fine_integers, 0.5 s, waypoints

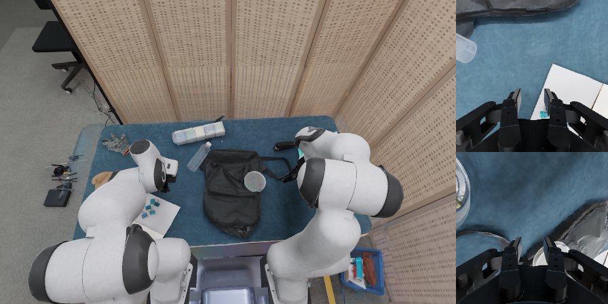R 382 -285 101, -15 52 -84, -72 52 45, 32. L 329 273 153, 0 -7 -100, -100 7 0, 34. Camera -96 2 1160, 51 0 -86, 0 -100 0
38156,-28528,10127,-12259,26644,8565,3241,32919,27329,15320,21076,-22550,788,3357

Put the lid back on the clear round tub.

36480,-26715,10515,-4736,26666,12832,3244,37724,8271,18455,18105,-23524,1844,3347
